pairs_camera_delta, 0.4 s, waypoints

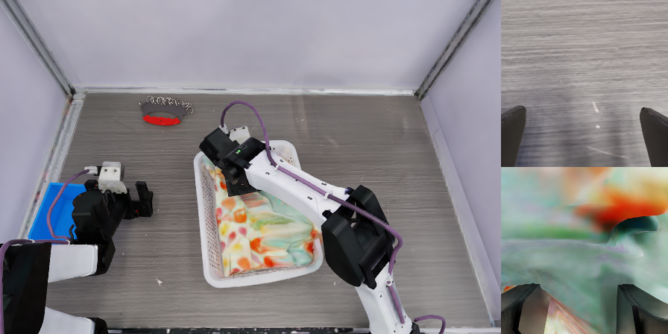R -3 51 860, 8 4 100, 97 -22 -7, 44. L -310 67 876, 7 -59 80, 100 3 -7, 89. Camera 841, 1 -49 -87

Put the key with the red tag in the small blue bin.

R: position x=+1 y=-15 z=-33 rotation rx=-0.3 ry=+0.2 rz=-0.4 grip=-44 | L: position x=+0 y=+0 z=+0
